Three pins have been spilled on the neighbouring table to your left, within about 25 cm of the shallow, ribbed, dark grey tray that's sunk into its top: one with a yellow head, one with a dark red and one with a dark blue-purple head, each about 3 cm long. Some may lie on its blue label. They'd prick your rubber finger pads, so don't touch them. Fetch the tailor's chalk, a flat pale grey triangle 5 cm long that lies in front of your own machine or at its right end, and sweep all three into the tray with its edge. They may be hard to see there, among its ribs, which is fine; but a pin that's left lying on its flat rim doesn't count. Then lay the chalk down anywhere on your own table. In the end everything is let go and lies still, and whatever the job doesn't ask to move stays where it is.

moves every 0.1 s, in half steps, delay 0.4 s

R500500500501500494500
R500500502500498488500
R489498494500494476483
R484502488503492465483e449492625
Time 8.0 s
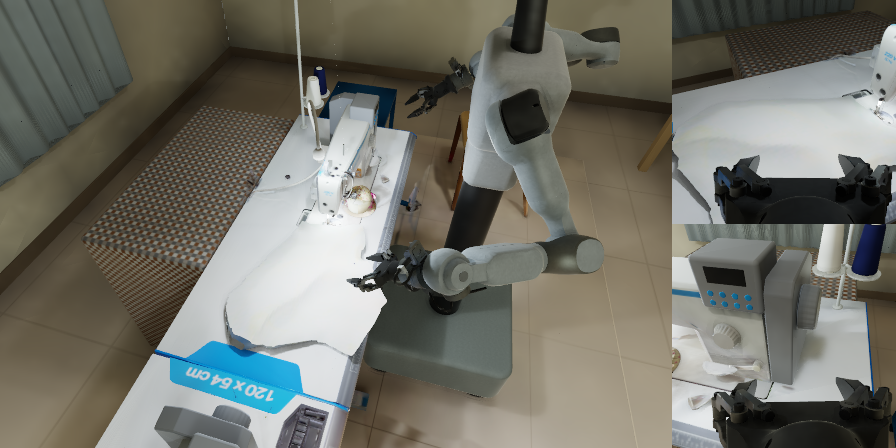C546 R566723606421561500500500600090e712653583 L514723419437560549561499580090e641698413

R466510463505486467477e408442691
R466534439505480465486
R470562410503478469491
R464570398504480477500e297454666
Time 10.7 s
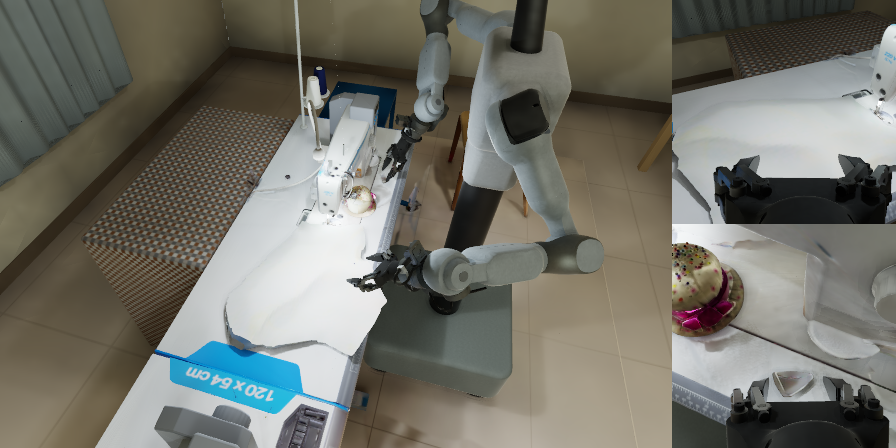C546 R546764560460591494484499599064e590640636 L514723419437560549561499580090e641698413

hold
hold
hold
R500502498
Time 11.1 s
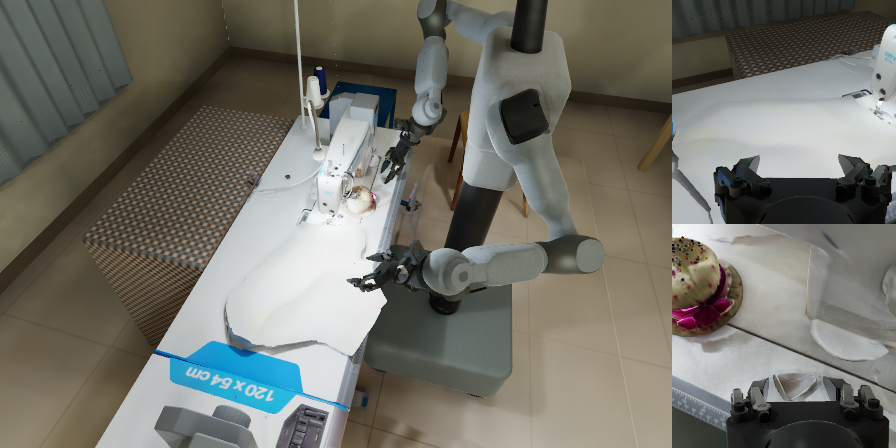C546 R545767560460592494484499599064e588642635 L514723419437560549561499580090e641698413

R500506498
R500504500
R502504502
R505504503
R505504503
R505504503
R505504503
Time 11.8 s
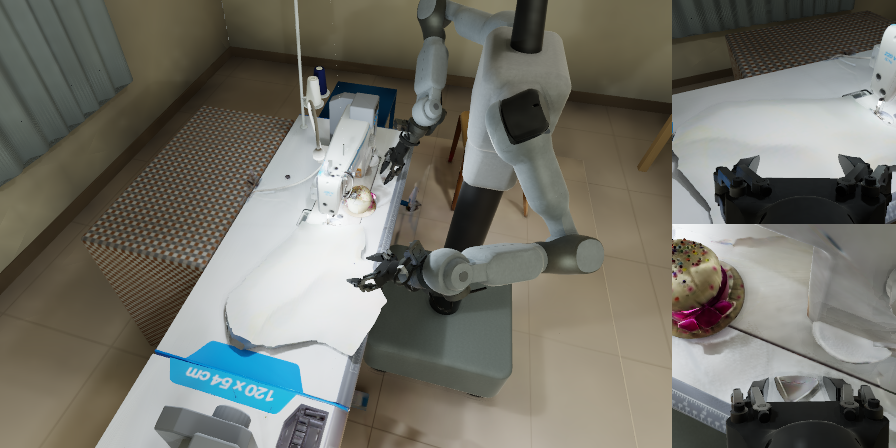C546 R544767559459591494484500599064e588642635 L514723419437560549561499580090e641698413

R505504503
R505504503
R505504503
R505504503
R505504503
R505504503
R505504503
R503500504500500498467
R502496502500498498467
R501496508502500498476
R501498506500500500482
R501498504500500500482
R501498504500500500482
hold
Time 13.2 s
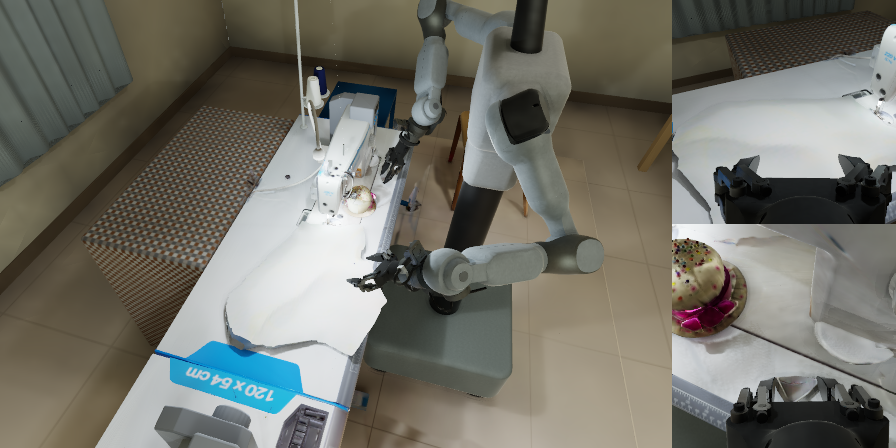C546 R545767559460592493483500599049e588642635 L514723419437560549561499580090e641698413

hold
hold
hold
hold
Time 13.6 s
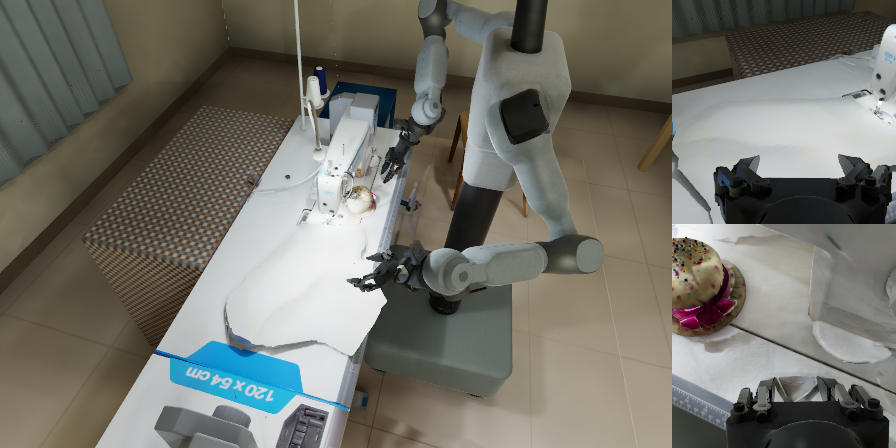C546 R545767559461592493483500599049e588641635 L514723419437560549561499580090e641698413

R500492500 L503500508
R500486500 L504500515504498499500
R499464494498506500490 L512504535508498497494
R498446490494512499490 L518504550512496496494e531484507
R494434473483524497490 L526504573515496496488e543482517
R491434467477536496490 L534510588519496491491
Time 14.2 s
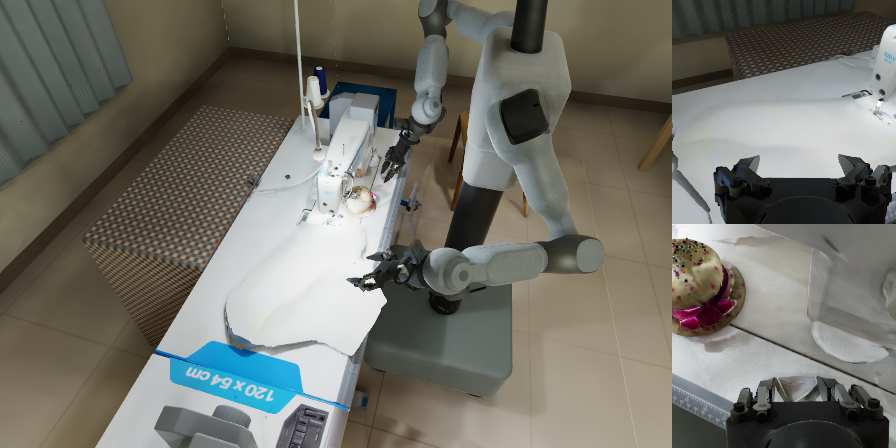C546 R545766559461592493483500598049e589641636 L514723420436560549560499580090e642698413

R487438457473544494490 L534506602523494492486
R491444453472548492490 L535502608523492492490
R492448451470548492490 L538504611523492492485e554480548
R496450448470546492490 L538502611523494492490e557468538
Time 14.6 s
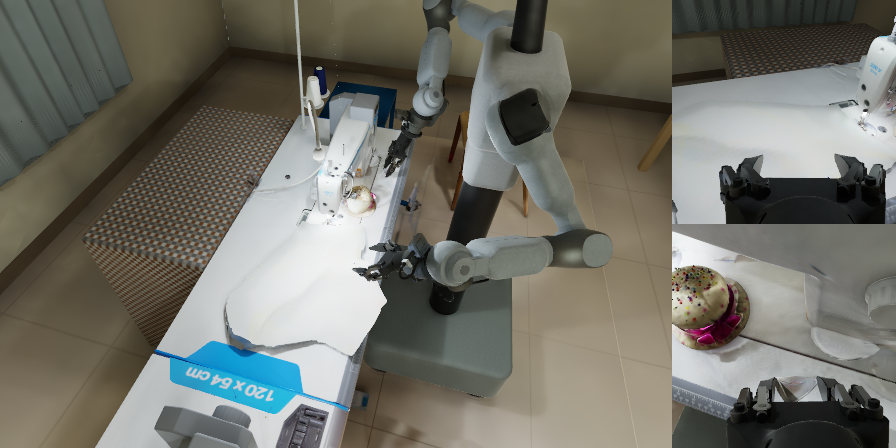C546 R546757556463592491496508600049e592638638 L518724431437557552557489581080e648697418

R496450450470546492490 L544508611523496490486
R496450448470546492490 L540504613525494492490
R494456448468546491490 L538504611525492492485e549466553
R489462445468546491490e507558495 L537504610525492492490e551448512
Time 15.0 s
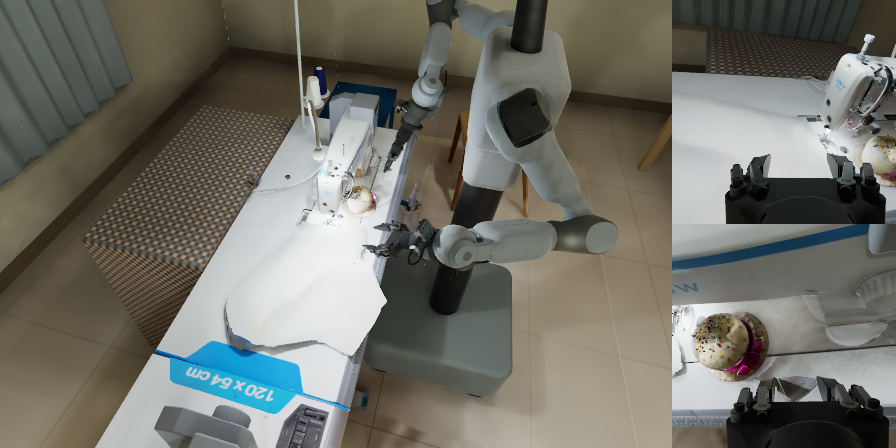C546 R545746547464592485532527591049e594639638 L525725452436551557551473582063e657696430

R483476442470548492490e500578486 L542504611525494490485
R485490433468548491490 L544506613525494490490
R485500428468546489490 L539502605523494492487e529454481
R479502430468546489490 L538506599521494493491e521462478
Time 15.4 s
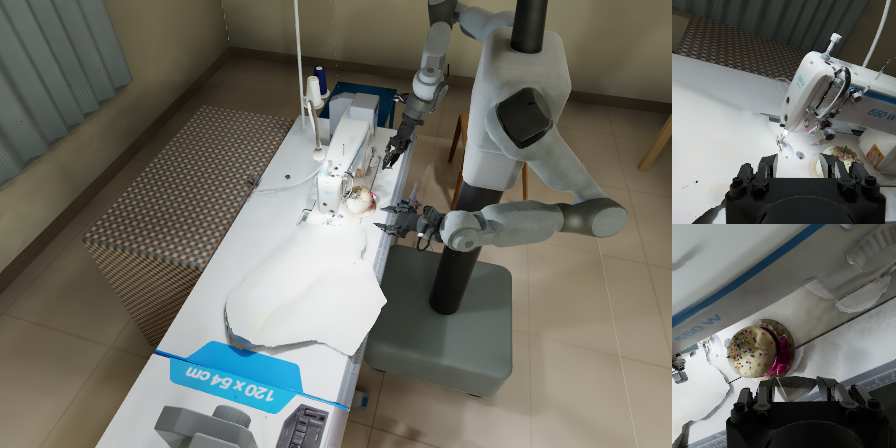C546 R543736538464591478562541567049e595644638 L532727474435545562544456578047e666690440

R487508427463552486490e625792353 L533504582517498493490
R487510427461558484490e631768315 L529504566515498494494
R495512442467550483490e611698333 L514504540510496496495e501490480
R505512453473536484490e582624368 L512504526506498497500e494494462
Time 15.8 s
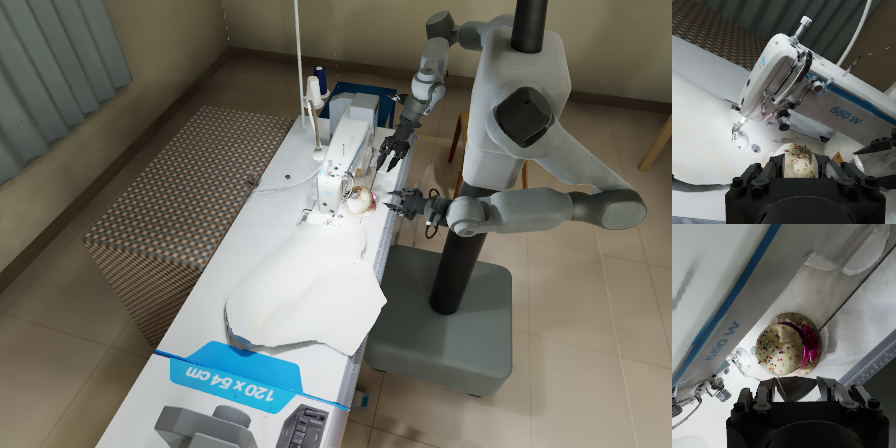C546 R538733528460588474579548537049e598665632 L539728494434538565537442572031e674681439

R505506467485516492490 L508504513
R501500484493504497490 L505502505
hold
hold
